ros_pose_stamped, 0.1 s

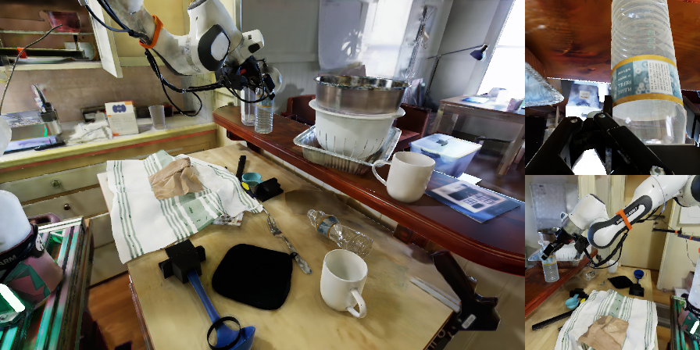R 707 235 314, 66 22 -72, -32 95 -1, 62. Camera 291 -580 483, 40 79 -47, 90 -44 3
pose: {position: {x: 0.7068, y: 0.2349, z: 0.3138}, orientation: {x: -0.150, y: 0.915, z: 0.057, w: 0.370}}
gripper: {position: 0.0623}

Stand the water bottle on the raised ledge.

pose: {position: {x: 0.7327, y: 0.2583, z: 0.3255}, orientation: {x: -0.153, y: 0.913, z: 0.061, w: 0.373}}
gripper: {position: 0.0218}
